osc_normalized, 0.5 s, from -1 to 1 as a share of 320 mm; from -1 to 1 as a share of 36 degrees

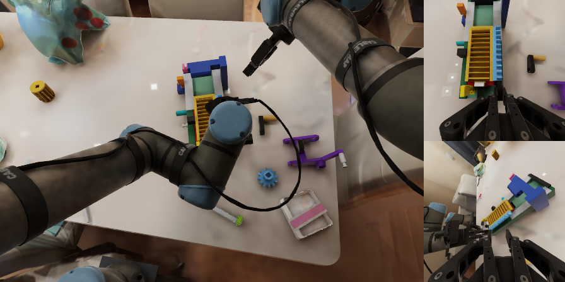R 602 36 192, -52 59 -62, 70 -12 -70, 36. L 417 77 83, 33 9 -94, 26 -97 0, 14. Camera 84 12 758, 45 15 -88, 16 -98 -8

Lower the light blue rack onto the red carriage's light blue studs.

[0.000, 0.000, 0.000, 0.000, 0.000, 0.000, 0.18, -0.001, 0.001, -0.015, 0.000, 0.000, 0.000, 1.00]
